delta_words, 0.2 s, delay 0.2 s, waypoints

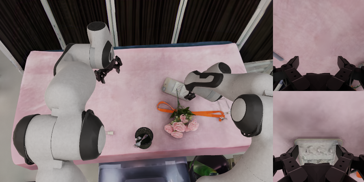R 291 1138 603, -30 94 15, -42 1 -91, 79. L -140 942 586, 6 100 -7, 75 1 66, 85. Camera 1158, -1 88 47, 100 1 0

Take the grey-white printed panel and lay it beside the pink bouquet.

R left 2 up 9 near 9 tipnear 1 cw 2 tipright 1 close 40 L right 0 tipaway 0 open 1
